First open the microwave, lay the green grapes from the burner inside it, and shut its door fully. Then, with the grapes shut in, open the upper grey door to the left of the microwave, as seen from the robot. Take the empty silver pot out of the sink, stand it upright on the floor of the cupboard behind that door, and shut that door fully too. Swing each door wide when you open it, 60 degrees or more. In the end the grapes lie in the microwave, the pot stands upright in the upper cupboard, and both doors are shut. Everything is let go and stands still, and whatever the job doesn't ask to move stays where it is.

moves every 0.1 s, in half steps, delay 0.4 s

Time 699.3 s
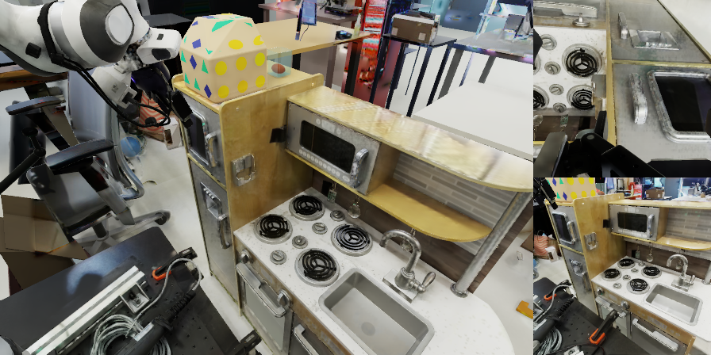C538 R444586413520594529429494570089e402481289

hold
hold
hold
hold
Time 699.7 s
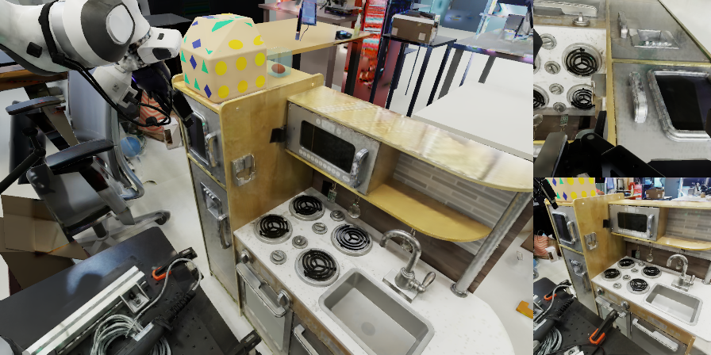C538 R445586413520594529429494570089e402481289

hold
hold
hold
hold
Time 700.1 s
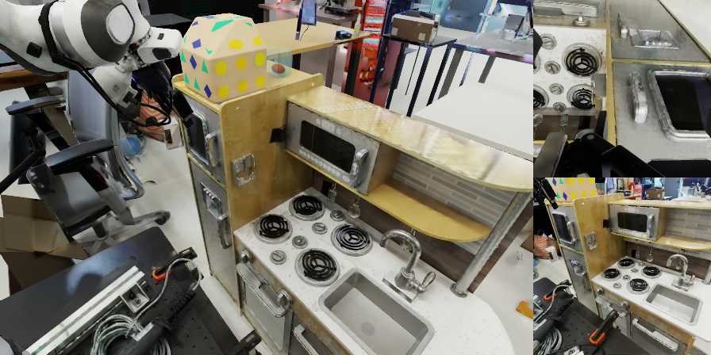C538 R445586413520594529429494570089e402481289

hold
hold
hold
hold
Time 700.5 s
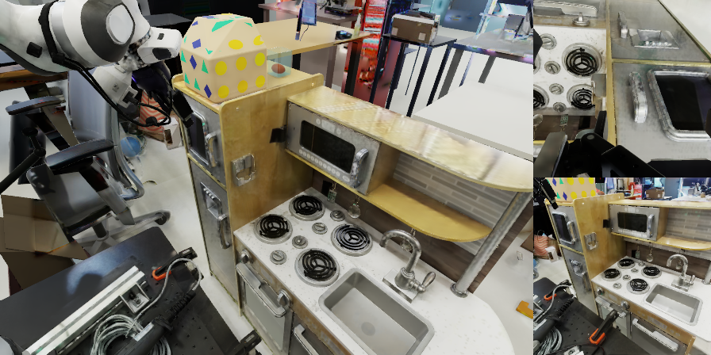C538 R445586413520594529429494570089e402481289

done
